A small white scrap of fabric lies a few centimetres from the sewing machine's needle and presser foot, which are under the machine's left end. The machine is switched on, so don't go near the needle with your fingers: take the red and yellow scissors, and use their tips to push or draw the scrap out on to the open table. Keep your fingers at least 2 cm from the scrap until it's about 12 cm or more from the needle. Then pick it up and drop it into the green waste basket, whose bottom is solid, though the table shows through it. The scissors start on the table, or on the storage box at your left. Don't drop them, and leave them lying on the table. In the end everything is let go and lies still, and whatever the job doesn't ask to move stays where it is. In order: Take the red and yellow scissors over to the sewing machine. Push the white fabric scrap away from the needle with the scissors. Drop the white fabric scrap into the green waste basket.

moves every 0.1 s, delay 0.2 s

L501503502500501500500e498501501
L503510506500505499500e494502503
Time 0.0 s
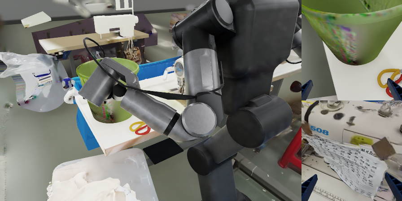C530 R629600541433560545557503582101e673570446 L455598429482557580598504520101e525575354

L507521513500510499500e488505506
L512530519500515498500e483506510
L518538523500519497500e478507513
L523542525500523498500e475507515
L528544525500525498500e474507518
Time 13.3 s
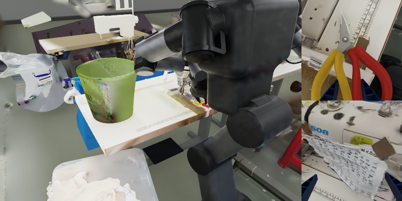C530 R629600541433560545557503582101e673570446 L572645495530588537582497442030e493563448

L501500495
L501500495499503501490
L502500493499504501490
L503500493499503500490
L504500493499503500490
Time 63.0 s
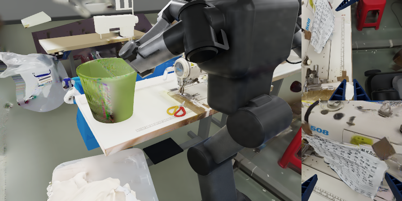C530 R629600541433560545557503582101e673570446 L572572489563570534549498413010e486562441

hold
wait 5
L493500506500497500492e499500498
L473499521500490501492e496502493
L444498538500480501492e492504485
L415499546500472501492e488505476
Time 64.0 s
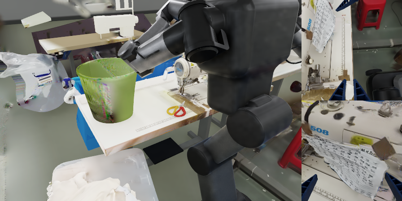C530 R629600541433560545557503582101e673570446 L564572495559570540558498418010e483563437

L389503543498466502492e486506469
L367508529496461503492e486505465
L355512508494460503492e487504461
L354515483492460502492e488503460
L363515462491462501492e490501461
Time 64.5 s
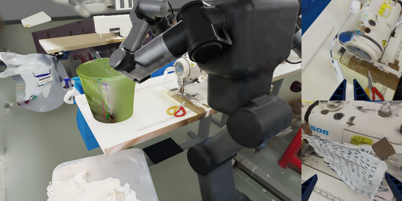C530 R629600541433560545557503582101e673570446 L508575510525575562593500463010e478564424

L381514448491466501492e492499464
L405512444491471500492e494497470
L432508451493478499492e496497477
L461504469496487500492e498498486
L486502488499495500492e500500494
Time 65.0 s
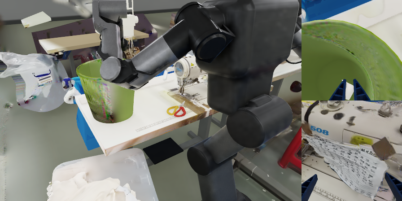C530 R629600541433560545557503582101e673570446 L450582486489585552598500521010e474564408

L498500497
L499500499
L500500500
hold
hold
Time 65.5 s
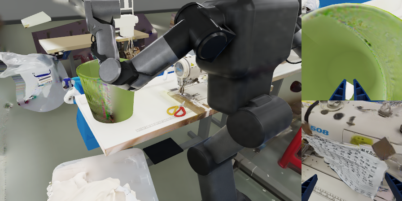C530 R629600541433560545557503582101e673570446 L448582484488585552597500524010e474564404

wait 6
L500506500
L500512500
L500515500e498497484
L500515500e496493481
L499514497
L501508498499501500540
L500503499500500500540e498496495
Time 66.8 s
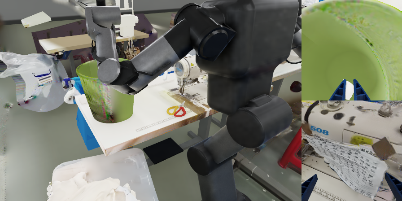C530 R629600541433560545557503582101e673570446 L448588484487585552597500524010e473564400

L500501500500500500536e498496496
L500501499499501500516
L501500500499501500505
hold
hold
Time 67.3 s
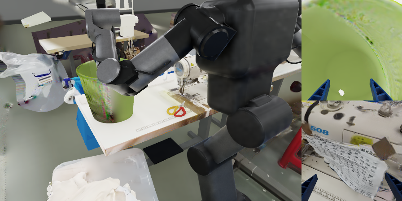C530 R629600541433560545557503582101e673570446 L448589484488585552597500523055e473563398

hold
L500494500
L500488500
L499485500e490481493
L499484500e489477490
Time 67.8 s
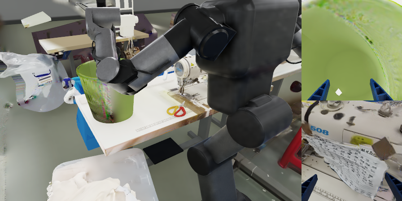C530 R629600541433560545557503582101e673570446 L448587484488585551597500523055e472561398

L498486499
L500486500
L500486500e493481494
L499487500e493478491
L499494499
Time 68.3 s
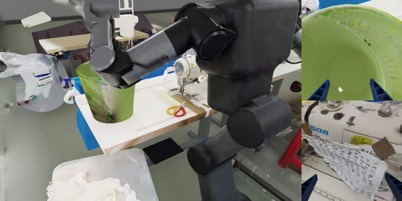C530 R629600541433560545557503582101e673570446 L448579484488585552597499523055e469554397

hold
hold
hold
hold
hold
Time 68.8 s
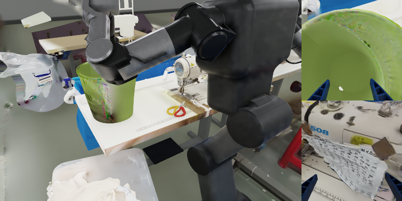C530 R629600541433560545557503582101e673570446 L448577484488585551597500523055e467549395

hold
hold
hold
hold
hold
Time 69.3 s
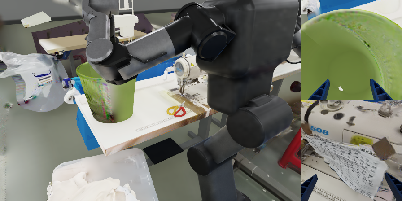C530 R629600541433560545557503582101e673570446 L448577484488585551597500523055e467549395

hold
hold
hold
hold
hold
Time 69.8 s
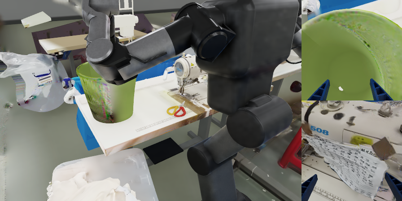C530 R629600541433560545557503582101e673570446 L448577484488585551597500523055e467549395

done
